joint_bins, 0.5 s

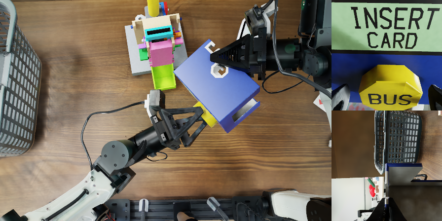R joints 6 86 99 -65 -68 35, 297 -63 410, 15 94 -30, 4 -31 -95, 3. L joints -44 65 19 63 22 -103, 203 -34 324, 38 -88 29, -3 30 95, 80. Camera 44 41 903, 29 0 -96, -2 -100 0

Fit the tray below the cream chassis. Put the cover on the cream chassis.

128 128 128 128 128 128 0 128 128 128 128 128 128 196
